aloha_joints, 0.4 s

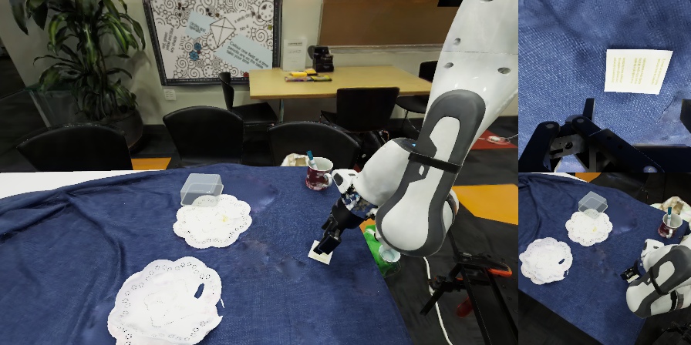R joints -30 44 13 -140 7 204 -23, 502 -139 47, 37 -4 -93, 11 99 0, 82. Camera 507 347 588, 27 -78 -57, -95 -32 -1
[-0.517, 0.764, 0.221, -2.445, 0.119, 3.568, -0.410, 0.93]

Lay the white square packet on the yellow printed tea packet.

[-0.508, 0.770, 0.216, -2.436, 0.123, 3.567, -0.408, 0.93]
